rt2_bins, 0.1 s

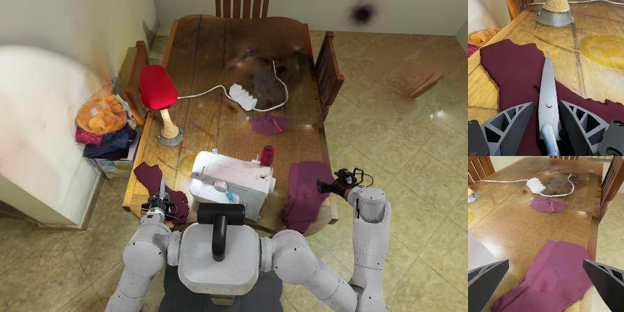R 357 -413 267, 73 31 -61, 38 -92 -2, 89. L 346 323 17, 81 12 -58, 14 -99 0, 43. Camera -182 -26 1272, 53 0 -85, 5 -100 3

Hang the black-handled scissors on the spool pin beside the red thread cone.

0 128 128 128 128 128 128 1 128 128 127 128 128 128 134
